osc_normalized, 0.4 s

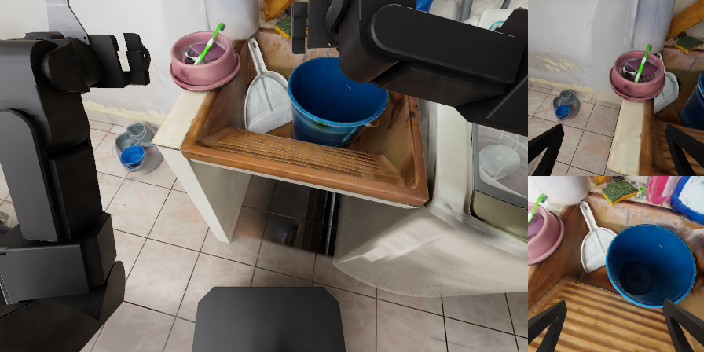R 633 -87 499, 71 4 -71, 6 -100 0, 93. L 583 272 500, 88 0 -48, 0 -100 -1, 100. Base. Camera 216 24 742, 49 0 -87, 0 -100 0

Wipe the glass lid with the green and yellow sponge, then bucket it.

[0.000, 0.000, 0.000, 0.000, 0.000, 0.000, -0.86, 0.000, 0.000, 0.000, 0.000, 0.000, 0.000, -0.99, 0.119, -0.035, 0.025]
